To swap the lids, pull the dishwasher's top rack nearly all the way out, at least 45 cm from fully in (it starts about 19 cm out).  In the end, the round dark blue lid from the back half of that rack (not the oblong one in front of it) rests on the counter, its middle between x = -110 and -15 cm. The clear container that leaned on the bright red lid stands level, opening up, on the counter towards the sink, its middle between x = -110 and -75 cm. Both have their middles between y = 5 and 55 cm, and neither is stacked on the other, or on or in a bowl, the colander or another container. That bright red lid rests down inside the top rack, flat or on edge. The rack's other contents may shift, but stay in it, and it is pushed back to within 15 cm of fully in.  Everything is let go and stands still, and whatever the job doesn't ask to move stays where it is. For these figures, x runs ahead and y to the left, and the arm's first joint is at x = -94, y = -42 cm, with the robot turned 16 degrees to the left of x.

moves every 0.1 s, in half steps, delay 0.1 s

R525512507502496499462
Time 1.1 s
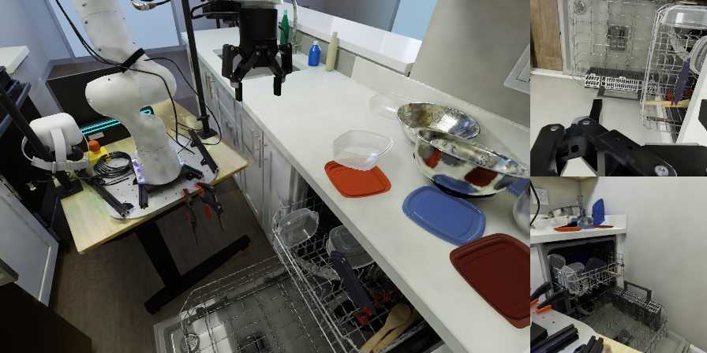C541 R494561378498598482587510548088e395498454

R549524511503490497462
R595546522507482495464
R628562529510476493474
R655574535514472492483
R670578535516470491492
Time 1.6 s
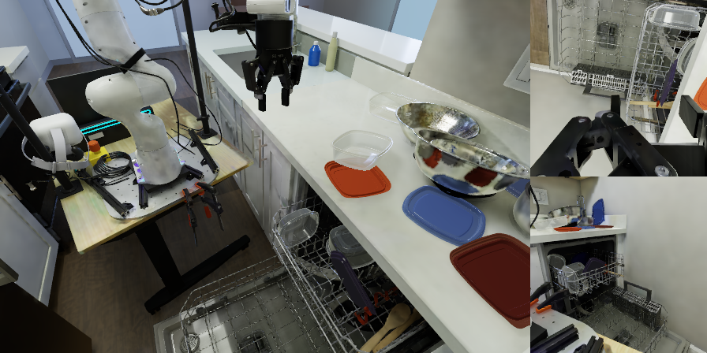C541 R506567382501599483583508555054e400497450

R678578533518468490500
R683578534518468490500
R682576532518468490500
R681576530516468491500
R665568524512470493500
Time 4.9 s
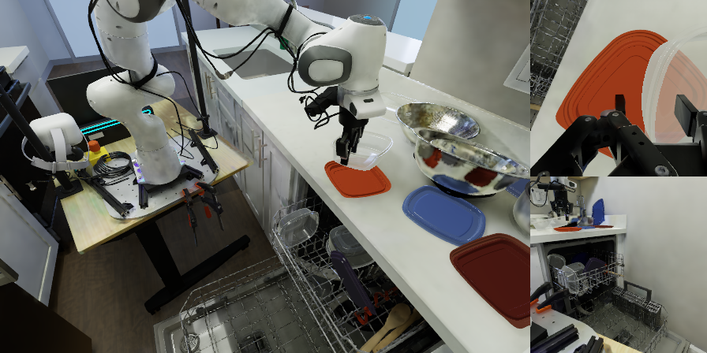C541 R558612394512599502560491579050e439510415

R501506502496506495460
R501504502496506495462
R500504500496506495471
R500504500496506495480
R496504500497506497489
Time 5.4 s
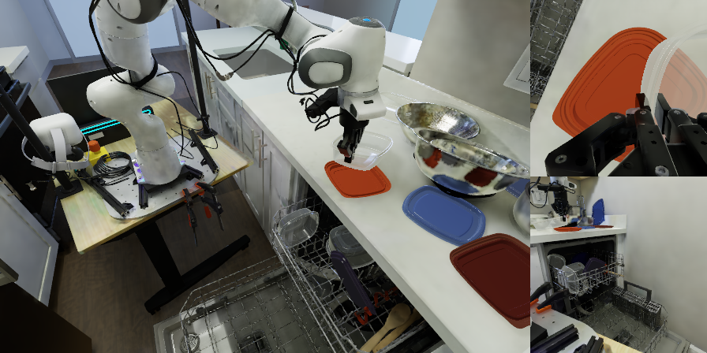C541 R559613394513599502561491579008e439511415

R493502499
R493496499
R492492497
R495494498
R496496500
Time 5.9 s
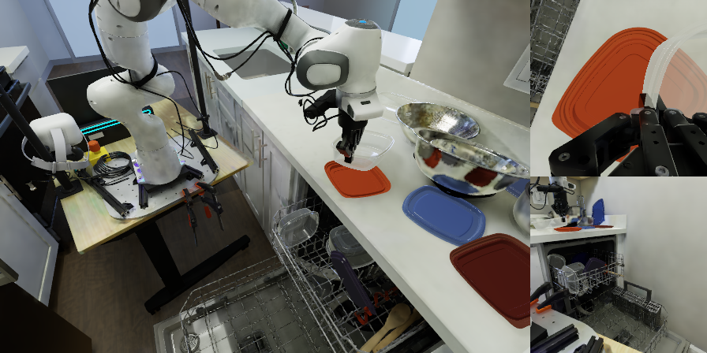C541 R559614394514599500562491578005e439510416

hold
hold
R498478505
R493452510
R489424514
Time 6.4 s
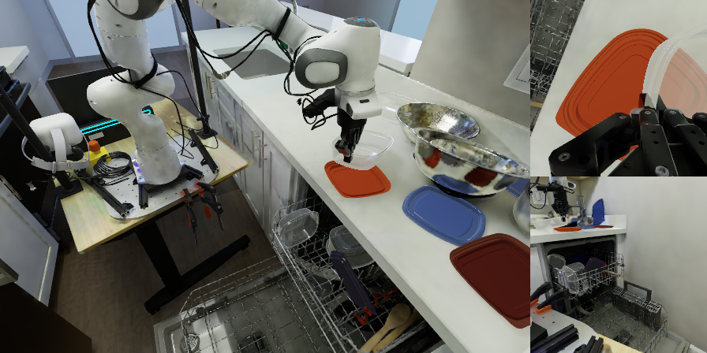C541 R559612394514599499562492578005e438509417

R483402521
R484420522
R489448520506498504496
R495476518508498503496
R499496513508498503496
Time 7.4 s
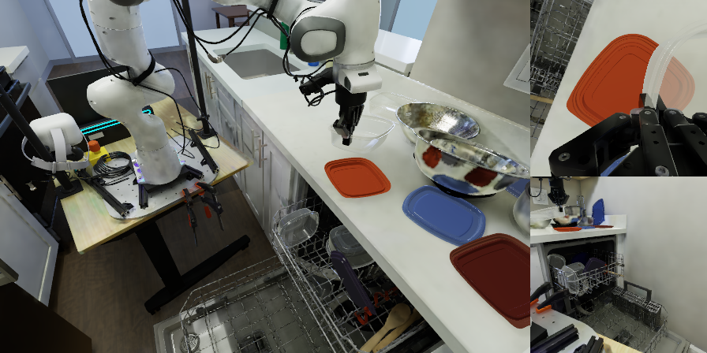C541 R555600396514599499563492577005e433505421

R510498498
R507498497
R505498498
hold
hold
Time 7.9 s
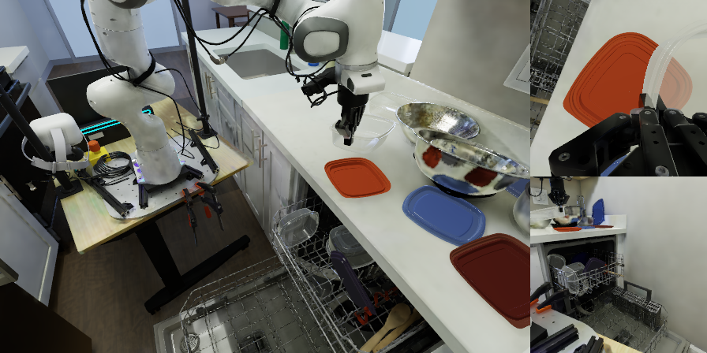C541 R556600396513599500562491578005e434506420

hold
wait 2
R492502526502500499496
R485502550
R469506594504500500496
R455508627506502499496
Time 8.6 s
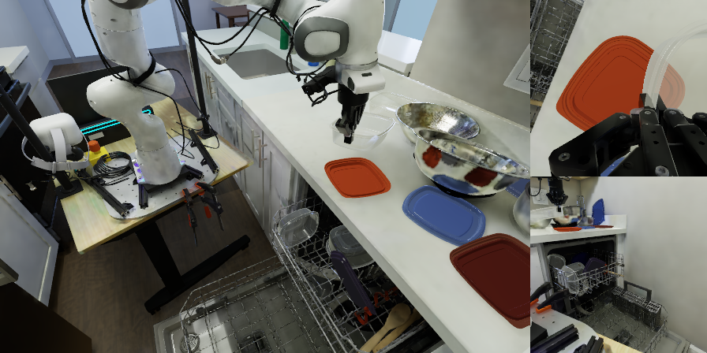C541 R557600400513599502561490578005e433506421

R442508652505504498496
R435506661503506497496
R431506661502508495496
R429506658502510495496
R429508653502510495496
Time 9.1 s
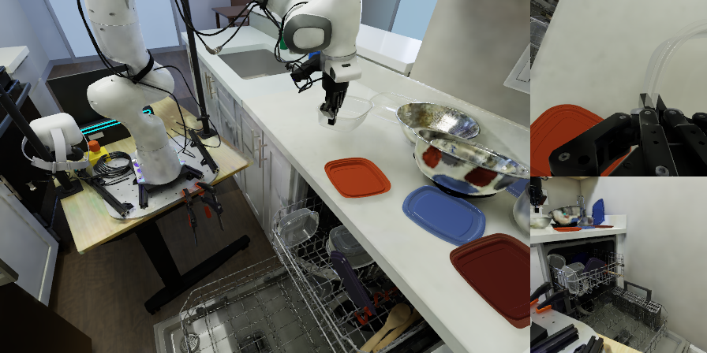C541 R550601430512599511560484579005e428502429

R430508649502512495496
R433510647501512493496
R435510646501512493496
R439510645503510492496
R441510644504510494496
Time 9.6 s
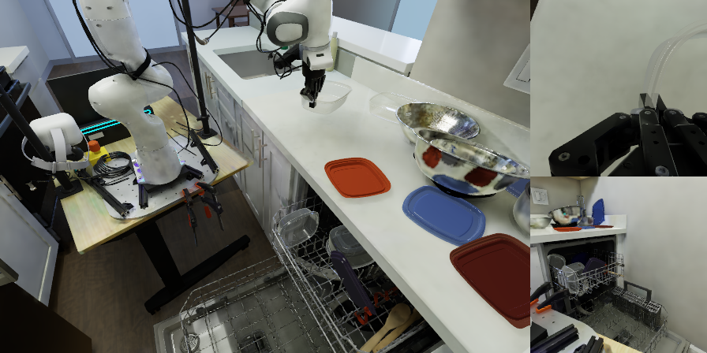C541 R540603463512598517560480577005e421499440

R449520623503510492496
R456532600501512493496
R467554565499512494496
R474572540498510495496
R485578522498510495496
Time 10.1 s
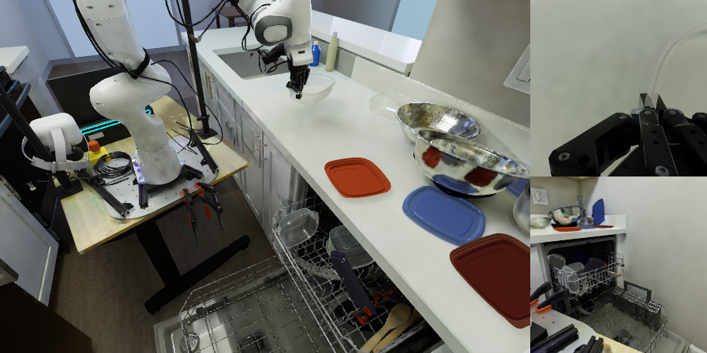C541 R531608487513597520561476576005e418499444

R492580512498508495496
R498566505498506495496
R501550502498506495496
R504530498498506495496
R503516497496506495496
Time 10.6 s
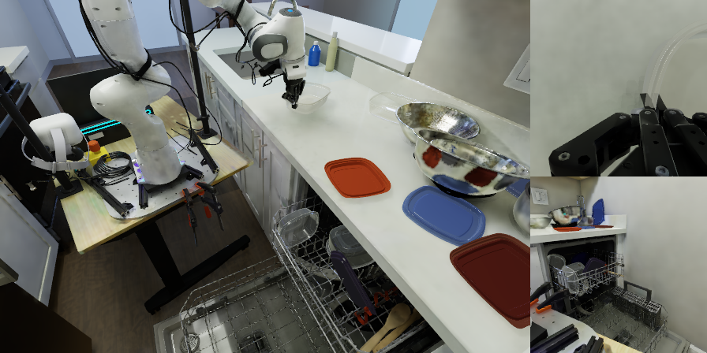C541 R529619490513597521562476575005e423500442

R503508497496506495540
R502504495495506493540
R503502497495504493540
R502502495495504493531
R500504496496504495522
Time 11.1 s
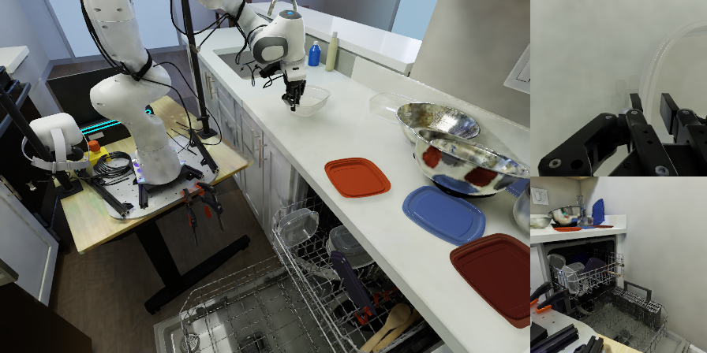C541 R530620490514597520562475574028e424500442

R498504495497504497513
R497502493
R499500492
R499498494
R499496494
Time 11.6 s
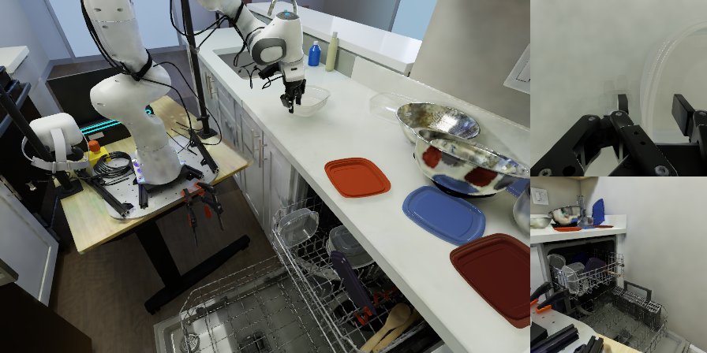C541 R530621490516597519563475574046e424500442

R500496496
R498496496
hold
hold
hold
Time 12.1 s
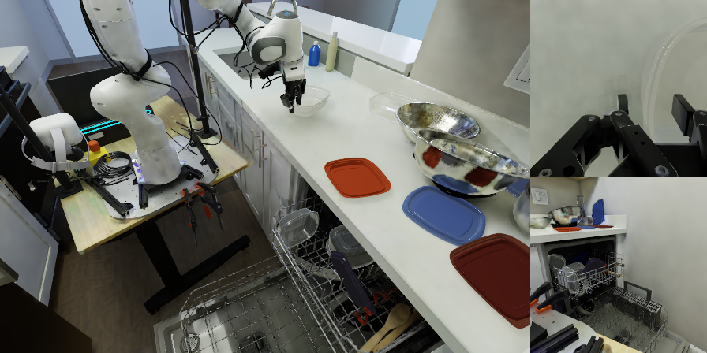C541 R530620490516597518563476574046e423500442

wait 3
R496474495
R492448491
R483408481
R479376472
R474372440500498500500
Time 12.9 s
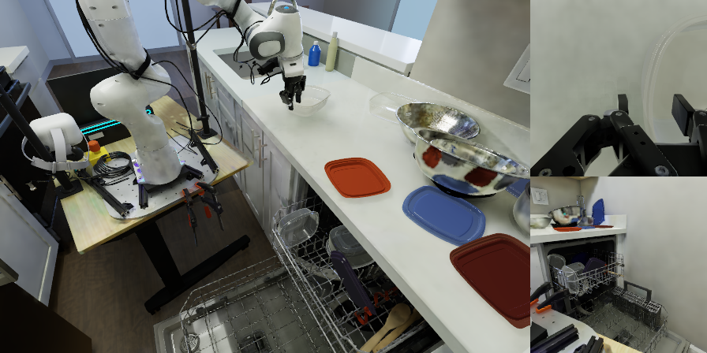C541 R529615488516597518565476572046e417499445

R470382411500502500500
R466428373500506500500
R466470347501510502500
R465508330501512502500
R464528324502512504500
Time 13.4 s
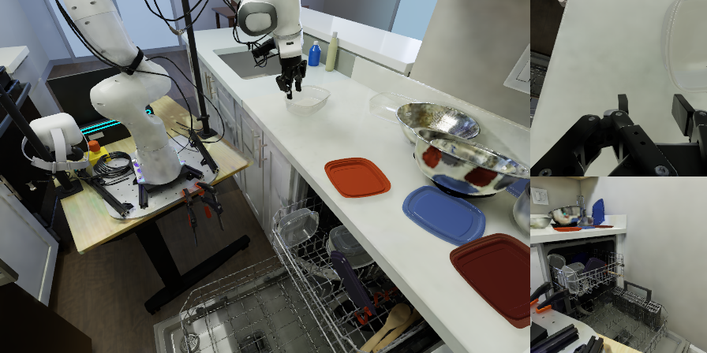C541 R525598468518597515569477569046e400497451

R467534325503512503500
R469532328503512503500
R470530332503512503500
R473528333503512501500
R474528330503512501500
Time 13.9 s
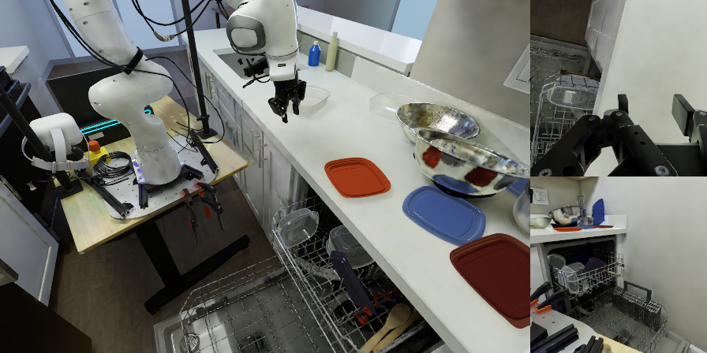C541 R519602433518598513577478560046e398497450

R477530329501510502500
R480532325501510502500
R483538322499510503500
R489540319499510503500
R494540317499510503500
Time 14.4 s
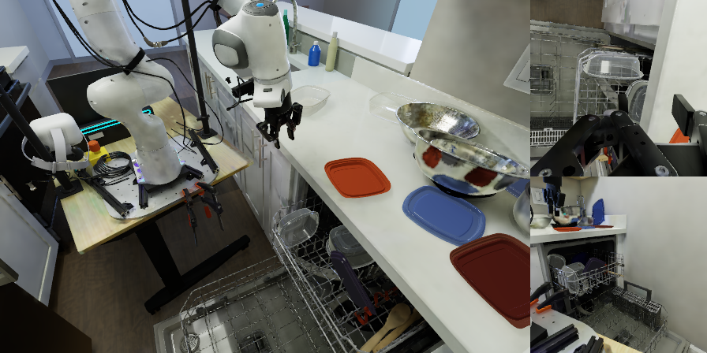C541 R512606401519598511583478551046e402497445

R503552317501510502500
R508564318501512502500
R519592328501510502500
R527616338501508502500
R539644359
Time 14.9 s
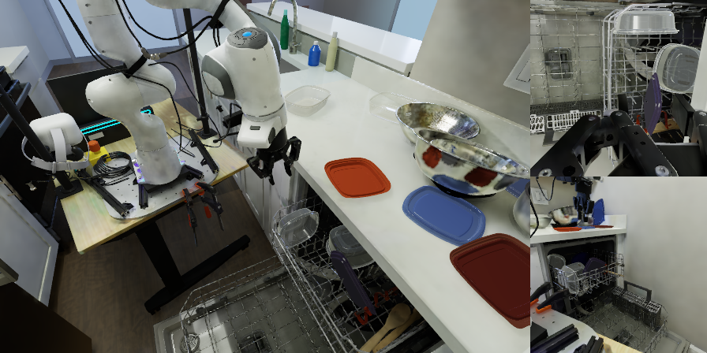C541 R508613370520598508589479541046e412498431

R547664377
R555682402
R561692419503494501500
R564698433503494501500
R565700439502494499500
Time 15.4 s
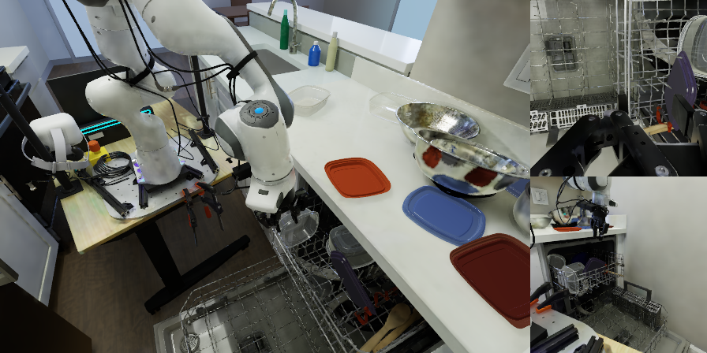C541 R513640352519598507590480538046e428507409

R563694444502494499500
R561688449502494499500
R552664460500494500500
R545642469499494498500
R540624481499494498500
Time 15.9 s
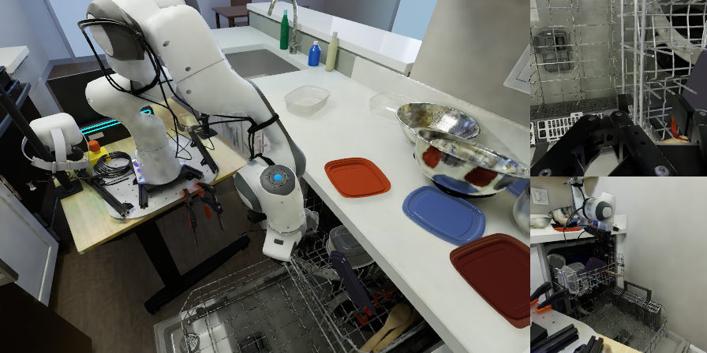C541 R521669346518598509590480538046e442525393

R535612489499494498500
R530608493499494498500
R526610495500494500500
R520588496
R515566494
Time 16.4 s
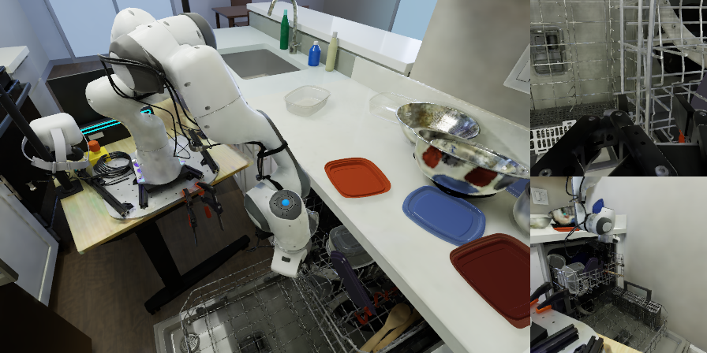C541 R525685345519598509590479538046e449537387

R509544492
R505530491
R503524492
R500524496
R500520500
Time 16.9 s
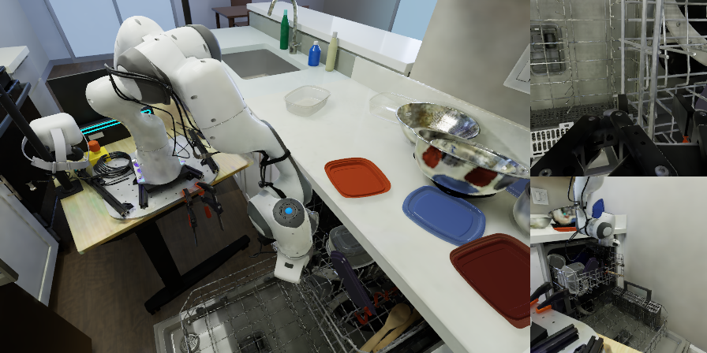C541 R527689344519598509590479540046e451542386

R500514500
R500506500
hold
R500494500
R500494500
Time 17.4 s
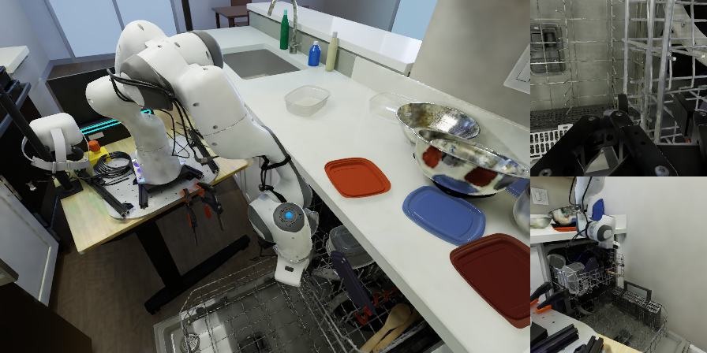C541 R527692344518598509589480541046e452545385

R499494503
R497494503
R497496503
R497496503
R497496503
R497496503
R497496503
R497496503
R497496503
R497496503
R498496505
R498498505
R498498505
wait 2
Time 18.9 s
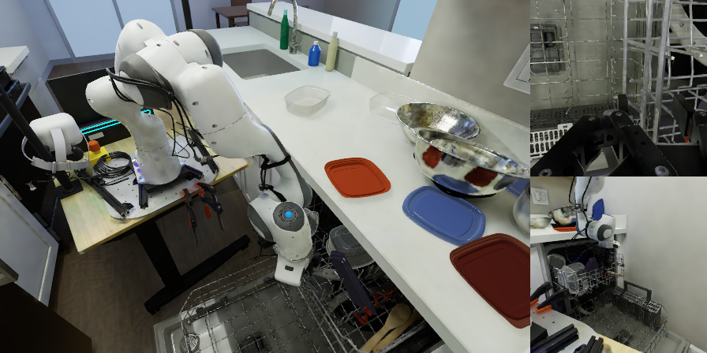C541 R527692344519598509589479541046e451544385

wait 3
R485500491
R469500485
R450500476
R436500469
R409498457
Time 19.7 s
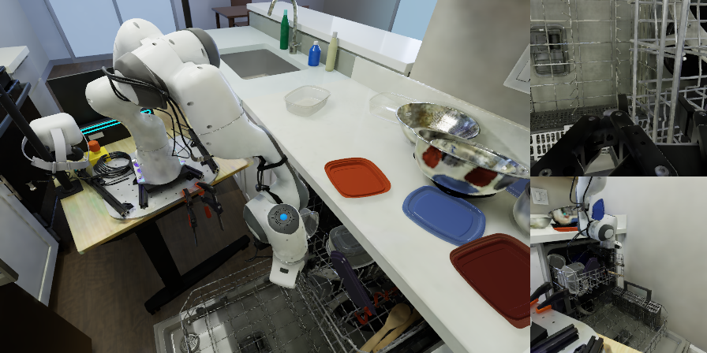C541 R523692343518598510589479540046e449543383

R382498445
R354498431
R336498423
R328498420
R328498420
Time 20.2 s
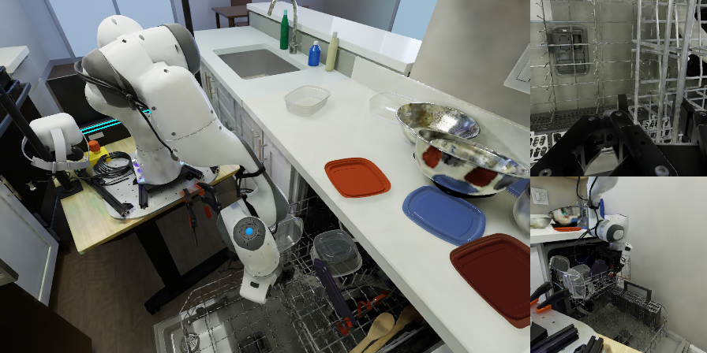C541 R503692334519598511589478540046e439540377

R332498421
R337498423
R341498426
R343498425
R357498432
